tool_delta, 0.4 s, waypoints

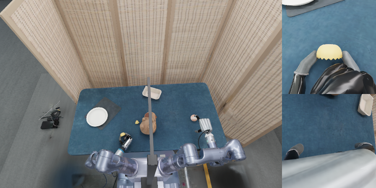R 399 1190 509, -50 77 41, 3 -46 89, 102, tips -9 66 143, -14 158 146, -23 84 86, -35 87 69, -52 89 61. L -198 1395 494, -46 61 65, 85 9 52, 43, tips 28 96 119, 49 132 138, 41 86 80, 48 89 59, 62 90 47. Camera 1427, -2 83 56, 100 3 0

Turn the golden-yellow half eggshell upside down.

L494501505500500500457t500500501i500499500
